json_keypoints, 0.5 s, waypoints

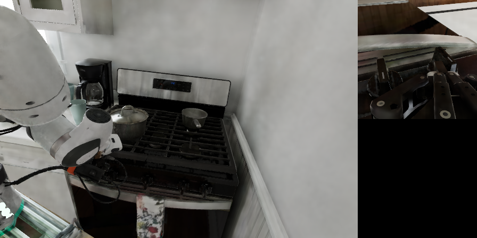R 279 -91 -10, 16 38 -91, -27 90 33, 0. Camera -118 -605 525, 85 33 -42, 40 -91 9
{"arm": {"points": [259.3, -137.2, 98.9, 281.2, -100.3, -13.6, 275.9, -82.2, -6.9]}}

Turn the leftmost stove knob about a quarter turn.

{"arm": {"points": [256.7, -132.0, 97.2, 277.2, -92.7, -14.8, 271.8, -74.8, -7.7]}}
